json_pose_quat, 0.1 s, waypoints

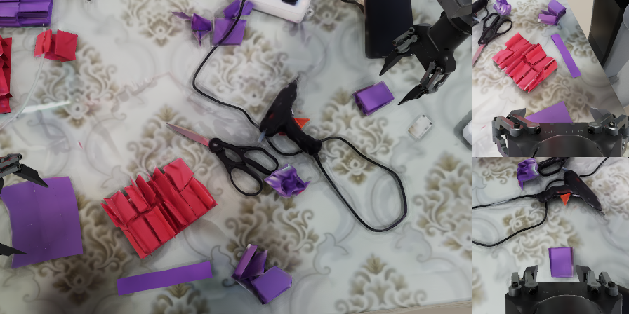R 503 -291 63, -14 38 -91, 94 33 -1, 59. L 322 285 123, -16 -46 -87, -95 30 2, 99. Camera 107 19 925, 33 -4 -94, -11 -99 0
{"right": {"position": [0.503, -0.291, 0.063], "rotation": [0.172, -0.566, -0.798, -0.116], "gripper": 0.059}, "left": {"position": [0.322, 0.285, 0.123], "rotation": [0.209, 0.576, -0.778, 0.139], "gripper": 0.099}}

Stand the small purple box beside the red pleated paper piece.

{"right": {"position": [0.508, -0.288, 0.063], "rotation": [0.177, -0.547, -0.810, -0.115], "gripper": 0.060}, "left": {"position": [0.319, 0.295, 0.124], "rotation": [0.205, 0.588, -0.768, 0.149], "gripper": 0.100}}
